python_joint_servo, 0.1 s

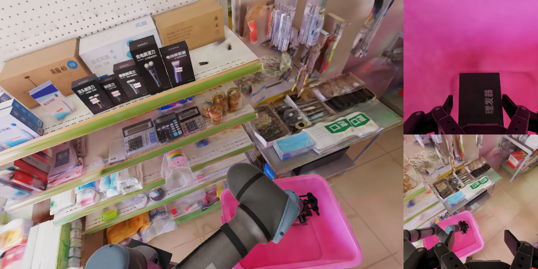R joints -71 -53 -112 -77 81 16, 375 -359 135, 50 0 -87, 1 -100 0, 88. L joints -125 -181 -75 5 79 29, 466 -258 -724, 15 -34 -93, -92 -40 0, 87. Camera 79 -16 463, 52 30 -80, 30 -94 -16
right.servo_j([-1.242, -0.918, -1.957, -1.335, 1.411, 0.274])
right.gripper.move(0.088)
left.servo_j([-2.186, -3.159, -1.304, 0.083, 1.375, 0.502])
left.gripper.move(0.087)

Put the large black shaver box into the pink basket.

left.servo_j([-2.186, -3.123, -1.341, 0.084, 1.376, 0.502])
left.gripper.move(0.088)
